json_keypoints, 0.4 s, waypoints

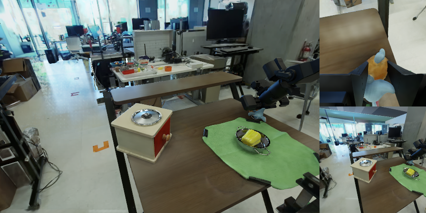R 622 -147 26, 58 -13 -81, -22 -98 0, 28. Camera 192 457 372, 83 -30 -46, -35 -93 -3
{"arm": {"points": [552.4, -132.4, 123.2, 626.9, -123.8, 26.5, 616.4, -171.1, 26.3]}}

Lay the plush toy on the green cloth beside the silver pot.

{"arm": {"points": [544.3, -131.1, 142.6, 615.6, -136.3, 45.7, 611.2, -156.0, 45.6]}}
